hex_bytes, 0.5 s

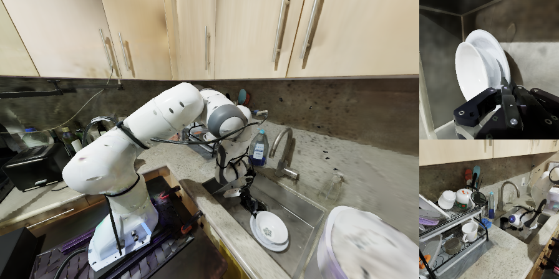R 257 666 440, 41 67 -62, -42 74 53, 7. Camera 561, 0 42 91, 100 -1 0

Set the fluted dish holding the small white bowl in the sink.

7FC8037FD7FB7FE80FFFF
